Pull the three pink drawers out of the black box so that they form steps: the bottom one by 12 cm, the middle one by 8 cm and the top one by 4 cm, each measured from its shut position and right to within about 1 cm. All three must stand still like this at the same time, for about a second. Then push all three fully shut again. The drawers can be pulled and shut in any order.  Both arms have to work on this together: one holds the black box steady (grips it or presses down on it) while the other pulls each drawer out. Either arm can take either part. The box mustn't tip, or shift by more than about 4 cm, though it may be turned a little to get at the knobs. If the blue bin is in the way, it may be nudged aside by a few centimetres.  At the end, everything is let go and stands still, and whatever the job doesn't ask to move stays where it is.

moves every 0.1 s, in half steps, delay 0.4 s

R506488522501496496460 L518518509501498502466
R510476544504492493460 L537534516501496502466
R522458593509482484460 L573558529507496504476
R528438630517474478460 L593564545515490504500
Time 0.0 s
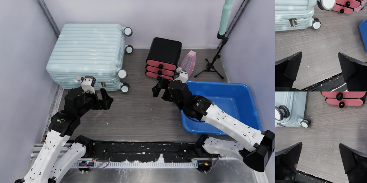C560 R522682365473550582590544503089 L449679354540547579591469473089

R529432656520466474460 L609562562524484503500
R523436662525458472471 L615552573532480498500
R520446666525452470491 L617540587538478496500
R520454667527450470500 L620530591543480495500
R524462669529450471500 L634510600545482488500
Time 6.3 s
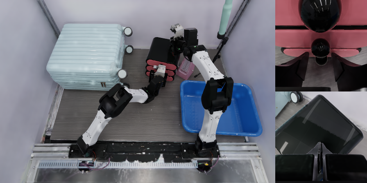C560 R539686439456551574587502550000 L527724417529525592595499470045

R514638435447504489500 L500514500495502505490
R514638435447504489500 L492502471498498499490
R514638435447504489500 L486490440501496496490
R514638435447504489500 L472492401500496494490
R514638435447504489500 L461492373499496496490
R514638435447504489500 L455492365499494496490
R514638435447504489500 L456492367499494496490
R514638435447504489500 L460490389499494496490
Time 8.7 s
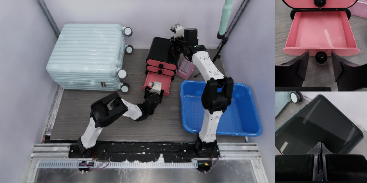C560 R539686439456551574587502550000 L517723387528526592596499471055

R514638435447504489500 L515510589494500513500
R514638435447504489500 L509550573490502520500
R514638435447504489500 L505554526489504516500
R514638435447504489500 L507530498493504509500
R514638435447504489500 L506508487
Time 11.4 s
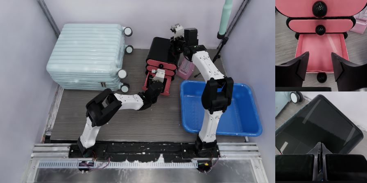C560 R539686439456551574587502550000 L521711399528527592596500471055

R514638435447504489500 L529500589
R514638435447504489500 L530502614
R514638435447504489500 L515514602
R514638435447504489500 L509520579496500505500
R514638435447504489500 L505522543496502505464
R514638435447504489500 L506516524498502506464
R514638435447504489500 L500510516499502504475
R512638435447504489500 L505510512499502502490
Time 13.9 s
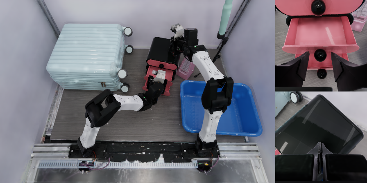C560 R539686439456551574587502550000 L522710397528528592595501470055

R512638435447504489500 L485478486501494496500
R512638435447504489500 L477472471498494499500
R512638435447504489500 L481422470501494496500
R512638435447504489500 L487376478504494493500
R512638435447504489500 L495390524503496497500
R512638435447504489500 L507418564501498502500
R512640435447504489500 L520464601
R512638435447504489500 L517508625495500509500
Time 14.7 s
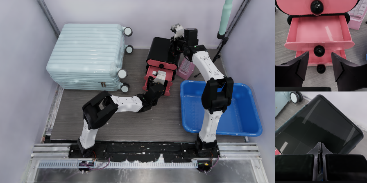C560 R539686439456551574587502550000 L521706393529528591595501470055

R512638435447504489500 L518542621492500512500
R512638435447504489500 L519548603492504512500
R512638435447504489500 L519530574495504509500
R512638435447504489500 L517510559499504504500
R512638435447504489500 L508504540499502502464
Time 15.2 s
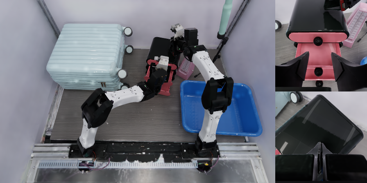C560 R539686439456551574587502550000 L525692408528525593596498472055

R512638435447504489500 L500504529499502502464
R512638435447504489500 L494508521499500504475
R512638435447504489500 L504508514500502500490
R512638435447504489500 L504508514500502500490
R512638435447504489500 L504506514500502500490
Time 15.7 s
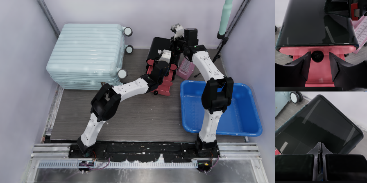C560 R540686439457551575587502550000 L528695417528528592596501471030

R512638435447504489500 L495496482504498495490
R512638435447504489500 L485486448505496491490
R510638434447504489500 L479488428505496491490
R512638435447504489500 L472488422502494492490
R512638435447504489500 L480486453502494492490
R512638435447504489500 L487486478502494492490
R512638435447504489500 L493486496502494492526
R512638435447504489500 L492486498502494492526
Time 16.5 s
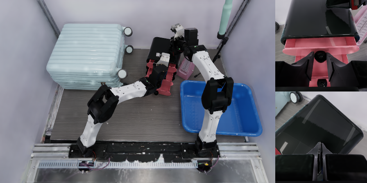C560 R540686439457551575587502550000 L526695410528527592595501470031

R512638435447504489500 L492486498504494493522
R512640435447504489500 L492486500504494493500
R512638435447504489500 L489486501504494495500
R512638435447504489500 L491484502504494493500
R512638435447504489500 L491484502504494493500
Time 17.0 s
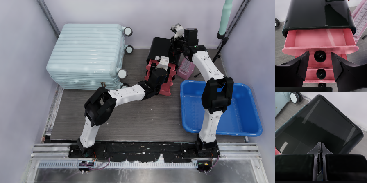C560 R540686439457551575587502550000 L525695406529527592596500470055

R512638435447504489500 L490494506503496497500
R512638435447504489500 L492502508502498499500
R512638435447504489500 L492502508
R512638435447504489500 L495502505
R512638435447504489500 L497500503
R512638435447504489500 L497502503
R512638435447504489500 L497502503
R512640435447504489500 L497500503
R512638435447504489500 L497500503
R512638435447504489500 L497500503
R512638435447504489500 L497502503
R512638435447504489500 L497502503
R512638435447504489500 L497500503
R512638435447504489500
R512638435447504489500
R512638435447504489500 L497500503
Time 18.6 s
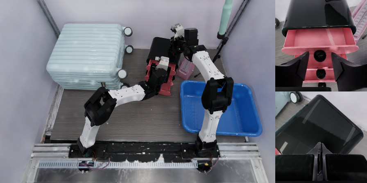C560 R540686439457551575587502550000 L525695406529527592596500470055

R512638435447504489500 L497500503
R512638435447504489500
R512638435447504489500
R512638435447504489500
R512638435447504489500
R512638435447504489500
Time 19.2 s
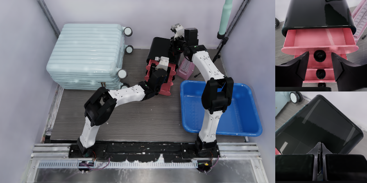C560 R540686439457551575587502550000 L525695406529527592596499470055

R512638435447504489500
R512638435447504489500
R512638435447504489500
R512638435447504489500
R512638435447504489500 L508504529497500503500
R512638435447504489500 L519508559496500505500
R512638435447504489500 L527506580496500505500
R512638435447504489500 L530506585496498505500
R512638435447504489500 L520508553496500505500
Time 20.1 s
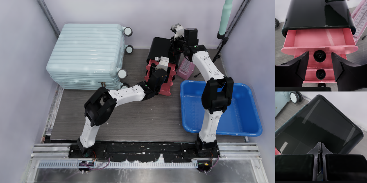C560 R540686439457551575587502550000 L525695406529526592596499470055

R512638435447504489500 L514508525496502505500
R510638434447504489500 L501496482498500499500
R510640434447504489500 L494482453502496494500
R510638434447502489500 L481482403502496492500
R510638434447504489500 L471468365503496488500
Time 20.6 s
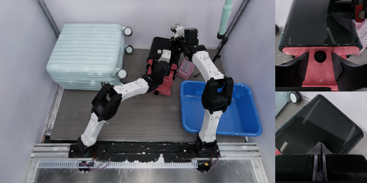C560 R540686439457550575587501549000 L528695418526527593596501473055

R510638434447504489500 L478458357507498483500
R510638434447504489500 L483460373510496480500
R510638434447504489500 L487526434506494485500
R510638434447502489500 L493594481502494492500
R510638434447502489500 L512588553502496494500
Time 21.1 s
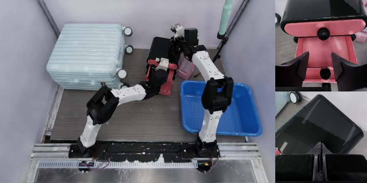C560 R540686439457550575587501549000 L523700401526531591596504471055

R510638434447504489500 L533562605504498495500
R510638434447504489500 L541528638501500496500
R510638434447504489500 L552490649504502495500
R510638434447502489500 L550478618504506495500
R510638434447502489500 L540490586500506500500
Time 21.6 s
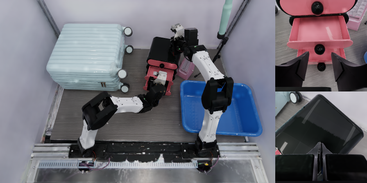C560 R540686439457550575587501549000 L521709394527529592596503471055

R510638434447504489500 L526506542497506503500
R510638434447504489500 L519512520495506505500
R510638434446502491500 L506498477498502499500
R510638434446502491500 L499484446502498492500
R510638434446502491500 L483484396502498492500
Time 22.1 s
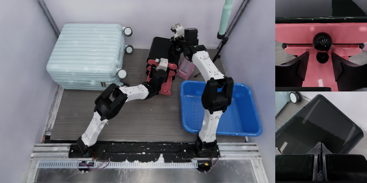C560 R540686439457550575587501549000 L527710418525526593597500474055

R512640435447504489500 L473468358503498488500
R512638435447504489500 L479442338507498483500
R512640435447504489500 L476434340510496480500
R510638434447504489500 L477490381509492484500
R510638434446504491500 L476556416505490489500
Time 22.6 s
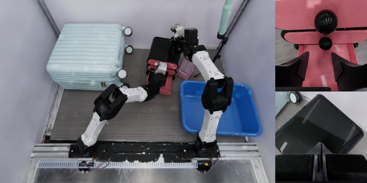C560 R540686439457550575587501549000 L522717406525532592596505472055

R510638434446502491500 L500582494502492492500
R510638434446502491500 L516584554502496494500
R510638434447504489500 L535558612501498496500
R510638434447504489500 L549524651501500496500
R512638435447504489500 L562490665502504492500
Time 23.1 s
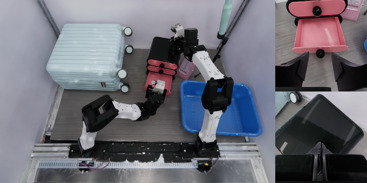C560 R540686439457550575587501549000 L519715382529527592595502470055

R510638434446502491500 L564486659501506496500
R510638434446502491500 L551498622498508499500
R510638434446504491500 L539512590496508505500
R512640435447504489500 L525518544494508507500
R512640435447504489500 L520518518494506507500
